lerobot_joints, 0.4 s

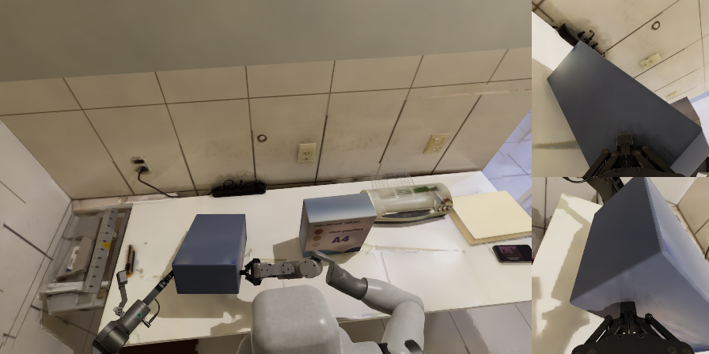R joints 38 34 -57 -119 18 28 28, 331 135 176, 19 91 -36, 91 -3 40, 0. L joints 49 44 -48 -108 -105 46 -29, 361 373 179, 81 -58 -12, -21 -46 86, 0. Camera -71 56 1129, 66 -4 -75, -9 -100 -3
{"right_j1.pos": 37.8, "right_j2.pos": 33.6, "right_j3.pos": -57.5, "right_j4.pos": -119.1, "right_j5.pos": 17.8, "right_j6.pos": 28.5, "right_j7.pos": 28.1, "right_grip.pos": 0, "left_j1.pos": 49.2, "left_j2.pos": 44.2, "left_j3.pos": -47.6, "left_j4.pos": -108.4, "left_j5.pos": -104.7, "left_j6.pos": 45.5, "left_j7.pos": -29.0, "left_grip.pos": 0}

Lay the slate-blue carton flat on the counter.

{"right_j1.pos": 35.0, "right_j2.pos": 32.5, "right_j3.pos": -59.3, "right_j4.pos": -119.7, "right_j5.pos": 16.3, "right_j6.pos": 25.0, "right_j7.pos": 25.7, "right_grip.pos": 0, "left_j1.pos": 50.9, "left_j2.pos": 42.2, "left_j3.pos": -45.8, "left_j4.pos": -110.3, "left_j5.pos": -101.6, "left_j6.pos": 45.5, "left_j7.pos": -34.0, "left_grip.pos": 0}
